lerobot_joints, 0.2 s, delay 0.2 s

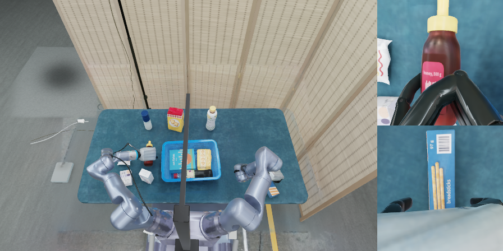R joints 62 -77 -1 -96 48 82 -20, 307 -467 77, 24 9 -97, 33 -94 0, 86, tips -17 77 135, -25 149 142, -29 79 91, -40 82 72, -55 80 61. L joints -52 -81 16 -41 125 66 -1, 436 270 56, 17 20 -97, 11 -98 -18, 51, tips 16 89 123, 34 132 140, 32 78 86, 43 81 68, 57 78 58. Camera -175 -21 1325, 56 3 -83, 3 -100 -1
{"right_j1.pos": 62.1, "right_j2.pos": -76.8, "right_j3.pos": -1.5, "right_j4.pos": -96.1, "right_j5.pos": 48.3, "right_j6.pos": 82.4, "right_j7.pos": -19.5, "right_grip.pos": 84, "right_thumb_x.pos": -17.2, "right_thumb_y.pos": 77.1, "right_thumb_z.pos": 134.5, "right_index_x.pos": -24.8, "right_index_y.pos": 148.9, "right_index_z.pos": 141.6, "right_middle_x.pos": -29.5, "right_middle_y.pos": 78.9, "right_middle_z.pos": 90.5, "right_ring_x.pos": -40.2, "right_ring_y.pos": 81.7, "right_ring_z.pos": 72.1, "right_little_x.pos": -54.8, "right_little_y.pos": 79.9, "right_little_z.pos": 60.7, "left_j1.pos": -52.4, "left_j2.pos": -81.1, "left_j3.pos": 15.7, "left_j4.pos": -41.2, "left_j5.pos": 125.1, "left_j6.pos": 66.3, "left_j7.pos": -0.6, "left_grip.pos": 50, "left_thumb_x.pos": 15.8, "left_thumb_y.pos": 88.9, "left_thumb_z.pos": 122.7, "left_index_x.pos": 34.5, "left_index_y.pos": 132.0, "left_index_z.pos": 139.5, "left_middle_x.pos": 32.0, "left_middle_y.pos": 78.1, "left_middle_z.pos": 86.1, "left_ring_x.pos": 42.5, "left_ring_y.pos": 80.7, "left_ring_z.pos": 67.7, "left_little_x.pos": 57.2, "left_little_y.pos": 77.9, "left_little_z.pos": 57.6}

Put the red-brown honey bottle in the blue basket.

{"right_j1.pos": 62.1, "right_j2.pos": -76.8, "right_j3.pos": -1.5, "right_j4.pos": -96.1, "right_j5.pos": 48.3, "right_j6.pos": 82.4, "right_j7.pos": -19.5, "right_grip.pos": 81, "right_thumb_x.pos": -17.2, "right_thumb_y.pos": 77.1, "right_thumb_z.pos": 134.5, "right_index_x.pos": -24.8, "right_index_y.pos": 149.1, "right_index_z.pos": 141.6, "right_middle_x.pos": -29.5, "right_middle_y.pos": 78.9, "right_middle_z.pos": 90.5, "right_ring_x.pos": -40.2, "right_ring_y.pos": 81.7, "right_ring_z.pos": 72.1, "right_little_x.pos": -54.8, "right_little_y.pos": 79.9, "right_little_z.pos": 60.7, "left_j1.pos": -52.0, "left_j2.pos": -79.3, "left_j3.pos": 14.6, "left_j4.pos": -44.4, "left_j5.pos": 123.1, "left_j6.pos": 64.6, "left_j7.pos": 0.5, "left_grip.pos": 0, "left_thumb_x.pos": 15.8, "left_thumb_y.pos": 88.9, "left_thumb_z.pos": 122.8, "left_index_x.pos": 34.5, "left_index_y.pos": 132.3, "left_index_z.pos": 139.6, "left_middle_x.pos": 32.0, "left_middle_y.pos": 78.1, "left_middle_z.pos": 86.1, "left_ring_x.pos": 42.5, "left_ring_y.pos": 80.7, "left_ring_z.pos": 67.7, "left_little_x.pos": 57.2, "left_little_y.pos": 77.9, "left_little_z.pos": 57.6}
